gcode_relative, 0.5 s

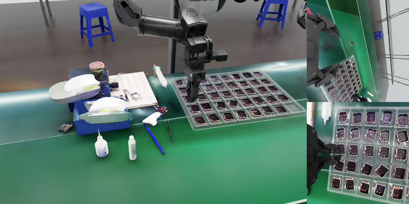R 346 -132 17, 0 0 -100, 100 9 0, 2. L 267 459 247, 76 -28 -59, -36 -93 -2, 92. Camera 1150 -482 650, -78 18 -60, 22 98 0

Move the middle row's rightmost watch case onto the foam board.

T1 G91 G1 X-0.2 Y0.5 Z16.9 A-0.2 B0.0 C-0.1 S0.0
